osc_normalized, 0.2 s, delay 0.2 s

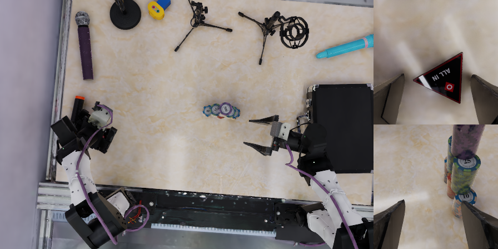R 265 -82 145, 17 97 -16, 98 -18 -3, 66. L 235 420 17, 46 -24 -86, -46 -89 0, 82. Camera 217 116 1281, 5 0 -100, 7 -100 0

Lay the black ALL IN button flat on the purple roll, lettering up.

[0.000, 0.000, 0.000, 0.000, 0.000, 0.000, -0.47, 0.000, 0.000, 0.005, -0.007, 0.004, -0.005, -0.62]
